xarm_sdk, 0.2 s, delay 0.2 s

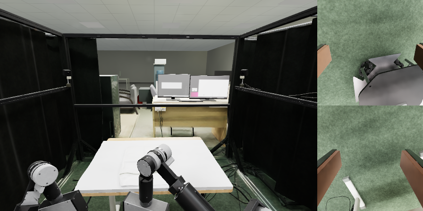R 500 37 -2, 0 2 -100, 34 94 2, 52. L 551 293 -34, 0 -33 -94, -1 -94 33, 74. Base. Head 0 13. Camera 113 0 567, 97 -1 -24, -1 -100 0
right.set_servo_cartesian([500.5, 37.1, -2.2, 179.0, -0.2, 160.3])
right.set_gripper_position(598)
left.set_servo_cartesian([550.7, 293.5, -33.5, 160.4, 0.0, -0.5])
left.set_gripper_position(850)
base.move(0.0, 0.0, 0.0)
head.move(0.0, 13.4)

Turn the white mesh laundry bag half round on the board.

right.set_servo_cartesian([504.1, 36.3, 32.3, 179.4, 0.2, 168.1])
right.set_gripper_position(595)
left.set_servo_cartesian([549.7, 277.7, 5.5, 158.3, 0.2, -0.4])
base.move(0.0, 0.0, -0.1)
